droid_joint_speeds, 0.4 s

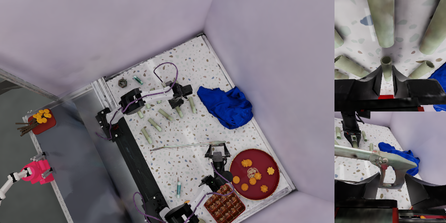R joints 4 104 58 34 -55 -29, 463 -143 176, 50 86 -12, 84 -44 33, 69. L joints -13 128 99 -62 0 -98, 410 177 20, -2 1 -100, 100 -7 -2, 25. Camera 219 -13 1434, 9 13 -99, 84 -54 0

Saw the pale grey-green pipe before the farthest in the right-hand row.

[0.00, 0.00, 0.00, 0.00, 0.00, 0.00, 0.66, 0.00, 0.00, 0.00, 0.00, 0.00, 0.00, 0.35]
